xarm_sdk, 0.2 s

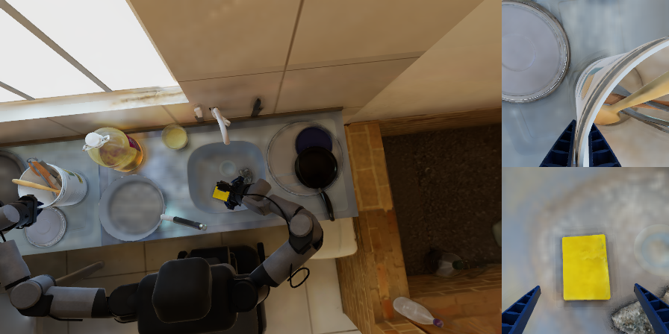R 361 -145 98, 13 46 -88, 91 -41 -8, 99. L 372 631 284, 19 19 -96, 97 -16 17, 12. Camera 280 -240 1453, 14 -2 -99, -10 -99 0
right.set_servo_cartesian([360.6, -144.6, 98.0, -174.5, -28.0, 63.3])
right.set_gripper_position(836)
left.set_servo_cartesian([372.2, 630.8, 284.5, 170.2, -12.4, 82.8])
left.set_gripper_position(98)

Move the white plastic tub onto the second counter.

right.set_gripper_position(842)
left.set_servo_cartesian([372.3, 631.1, 284.3, 170.2, -12.4, 82.8])
left.set_gripper_position(0)
